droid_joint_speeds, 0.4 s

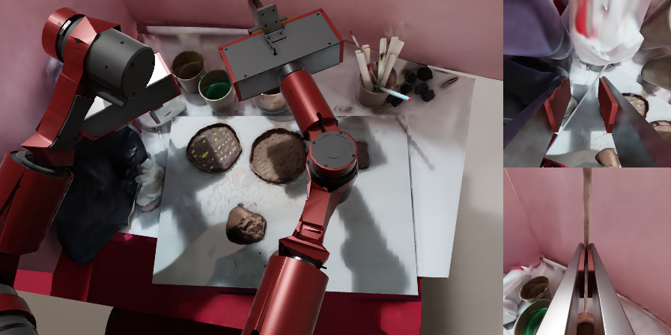R joints 129 -129 -43 -67 31 40 -93, 711 -85 210, 89 41 -19, 42 -91 0, 2. L joints -125 -129 102 -62 30 105 -58, 566 114 94, 10 7 -99, 54 -84 -1, 30. Camera 283 -163 731, 30 12 -95, 7 -99 -10

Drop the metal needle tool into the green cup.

[-0.05, 0.03, 0.00, 0.06, 0.12, -0.04, -0.12, 1.00, 0.01, 0.02, -0.02, 0.05, -0.03, -0.08, 0.01, 0.79]
